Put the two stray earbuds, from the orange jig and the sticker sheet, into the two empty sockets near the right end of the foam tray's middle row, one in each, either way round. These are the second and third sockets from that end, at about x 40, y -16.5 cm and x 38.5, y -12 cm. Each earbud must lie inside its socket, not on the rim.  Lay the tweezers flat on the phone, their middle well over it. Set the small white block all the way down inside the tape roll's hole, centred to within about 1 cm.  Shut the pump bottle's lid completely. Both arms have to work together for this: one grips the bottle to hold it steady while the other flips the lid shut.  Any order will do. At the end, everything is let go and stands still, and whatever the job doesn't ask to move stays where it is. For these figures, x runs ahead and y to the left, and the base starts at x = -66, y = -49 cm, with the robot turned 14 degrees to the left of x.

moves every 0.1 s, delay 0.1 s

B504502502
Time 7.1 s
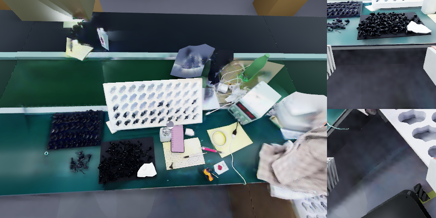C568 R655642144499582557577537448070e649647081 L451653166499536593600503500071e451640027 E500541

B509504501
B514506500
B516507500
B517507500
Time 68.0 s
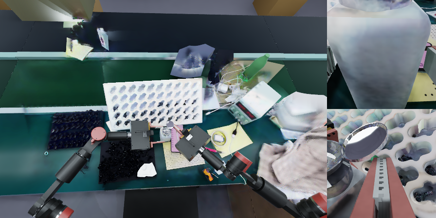C568 R521665295438535570575499566000e631639209 L509678287596528509510499400070e407639218 E500554

R494503506 L508501501
R492504509 L506501501
R494503506 L504501500
R494503506e490504499
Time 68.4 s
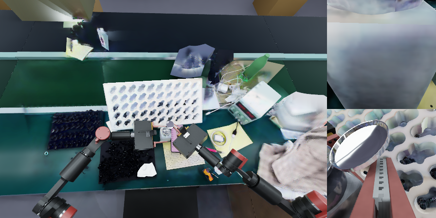C568 R519667298438535570575499566000e627640210 L512679287596528509510499400070e409639219 E500554

R492504508e487504500
R493502505
R497501501 L500500500500500500477
L500500501500500500477
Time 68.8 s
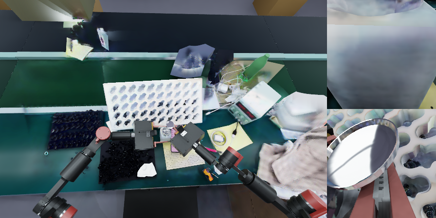C568 R516668300438535570575500566000e624641210 L513679287596528509510499400066e410639219 E500554

L500500500500500500487
L500500500500500500493
L500500500500500500493
L500500500500500500494
R500494499 L500500500500500500504
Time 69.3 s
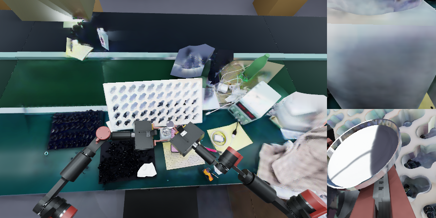C568 R516668300438535570575500566000e624641210 L513679287596528509509499400055e410639219 E500554

R499488498 L500500500500500500490
R499491499
R499491498 L500500500500500500504
R498488496
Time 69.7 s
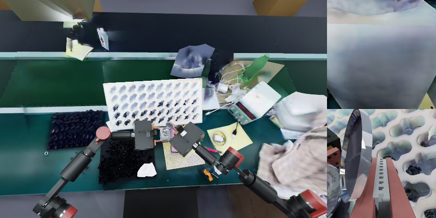C568 R515664299438535570575500566000e623641211 L513679287596528509509499400055e410639219 E500554

R499492498e497503494
R498494496e495505492
R496492492
R497493494
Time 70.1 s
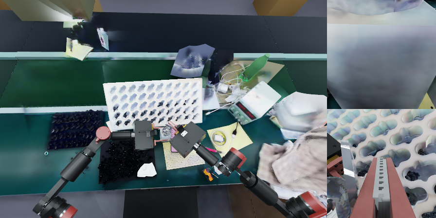C568 R514660298438535570575500566000e623642209 L513679287596528509509499400055e410639219 E500554

R497495494
R495494491
R496496493
R496498493
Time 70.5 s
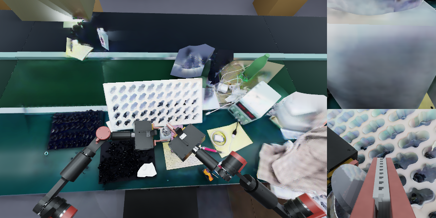C568 R513657294438535570575500567000e621643207 L513679287596528509509499400055e410639219 E500554

R495497490
R496498492
R496502493
R495504492
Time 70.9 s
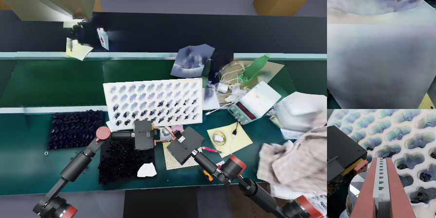C568 R511657291438535570575500567000e620644205 L513679287596528509509499400055e410639219 E500554

R495506492
R495508493
R497506496
R499504499
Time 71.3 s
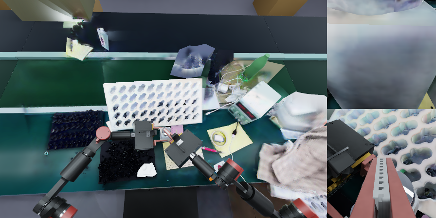C568 R509659289438534570575500566000e618645202 L513679287596528509509499400055e410639219 E500554

R500505500
R500504500
hold
R500497499
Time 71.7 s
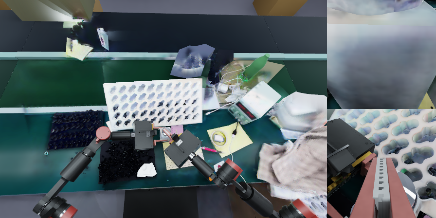C568 R509660289438534570575500566000e618646202 L513679287596528509509499400055e410639219 E500554

R500493499
R501493500
R500493500
R500493500
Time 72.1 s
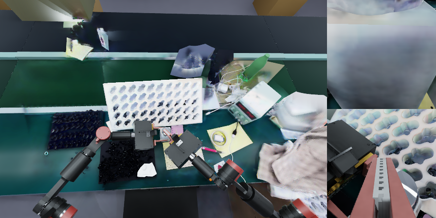C568 R509658288438535570575500566000e617645202 L513679287596528509509499400055e410639219 E500554

R500494500
R500495500
R500496500
R500496501
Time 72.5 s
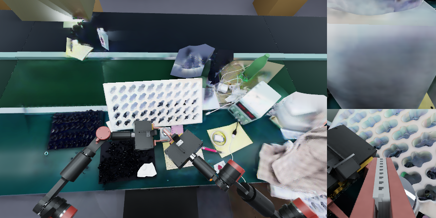C568 R509656288438535570575500566000e617645203 L513679287596528509509499400055e410639219 E500554

R500496500
R500496500
R500497500
R500497500
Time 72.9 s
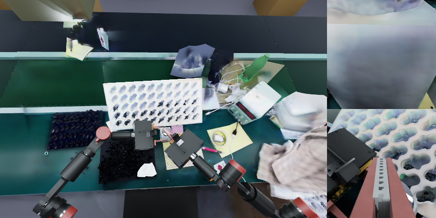C568 R509655288438535570575500566000e617645203 L513679287596528509509499400055e410639219 E500554

R500497500
R500498500
R500498500
R500497500
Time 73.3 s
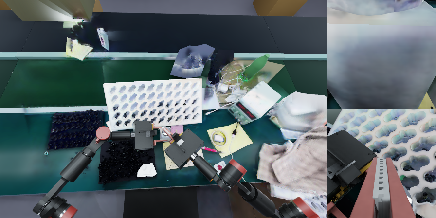C568 R509654288438535570575500566000e617645204 L513679287596528509509499400055e410639219 E500554

R500497500
R501498500
R500498501
R500498501
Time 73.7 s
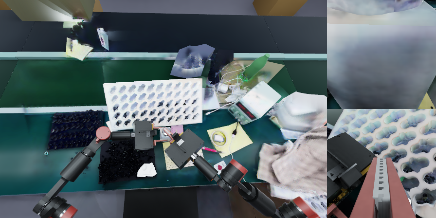C568 R509652288438535570575500566000e617645204 L513679287596528509509499400055e410639219 E500554

R500498500
R500497500
hold
hold
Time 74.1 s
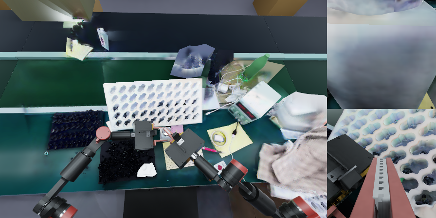C568 R509651288438535570575500566000e617645205 L513679287596528509509499400055e410639219 E500554

hold
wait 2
L500500500500500500516
L500500500500500500516
L500500500500500500508
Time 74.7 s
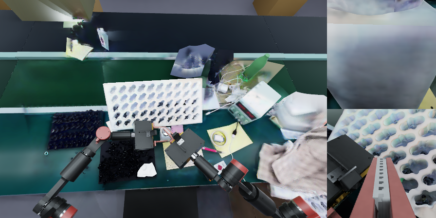C568 R509651288438535570575500566000e617645205 L513679287596528509509499400065e410639219 E500554

hold
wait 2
R502496498500500500540 L497495500
R503492496500500500540 L493490500
R503492496500500500540 L492488499
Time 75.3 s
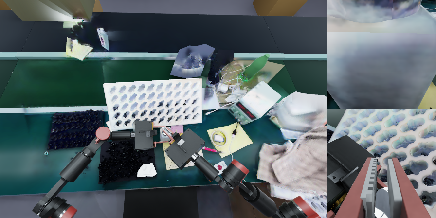C568 R509650287438535570575500566014e617644205 L512678287596528509509500400069e409639219 E500554

R504492496500500500540 L492489499
R504491496500500500537 L493489500
R504491496500500500525 L493489499
R504492495500500500513 L492489499
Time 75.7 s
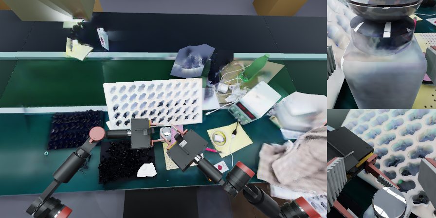C568 R511646285438535570575500566062e618644205 L509672288596528509510500400069e405639219 E500554

R503495497 L494493499
R503494497 L495493499
R503492496 L493490499
R503491496 L492489499
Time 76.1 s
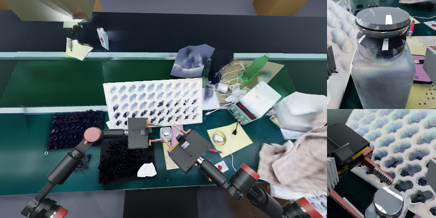C568 R512643284438535570575500566070e619644205 L506668288596528509510500400069e401639218 E500554

R504491496 L492489499
R504491496 L493489499
R504491496 L493489499
R504491496 L492489499
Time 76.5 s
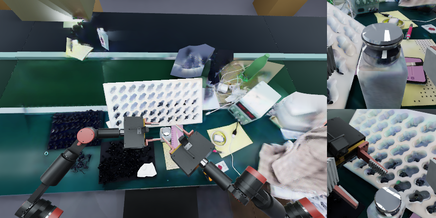C568 R514639282438535570575500566070e620644205 L503662287596528509510500400069e398638218 E500554

R503494498 L494493500
R501498499 L498498500
hold
hold
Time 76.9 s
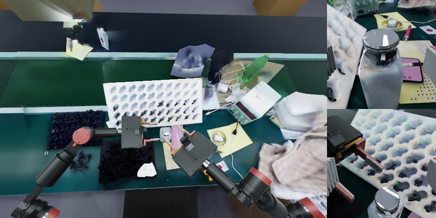C568 R514637281438535570575500566070e620643205 L502660287596528509509500400069e395637218 E500554

hold
hold
hold
hold
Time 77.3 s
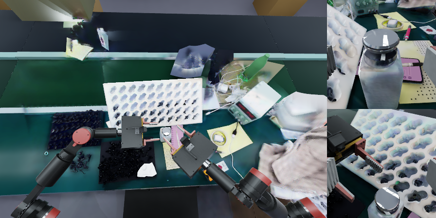C568 R514637281438535570575500566070e620643205 L502660287596528509509500400069e395637218 E500554

hold
hold
hold
hold
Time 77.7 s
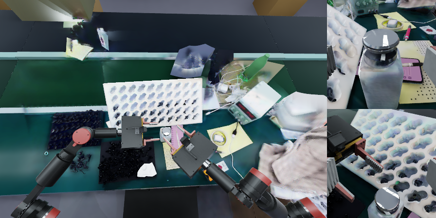C568 R514637281438535570575500566070e620643205 L502660287596528509509500400069e395637218 E500554

hold
hold
hold
hold
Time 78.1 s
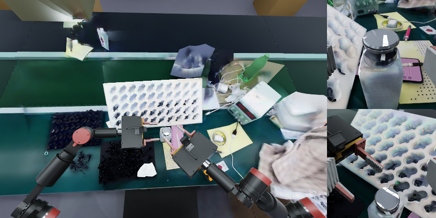C568 R514637281438535570575500566070e620643205 L502660287596528509509500400069e395637218 E500554

done
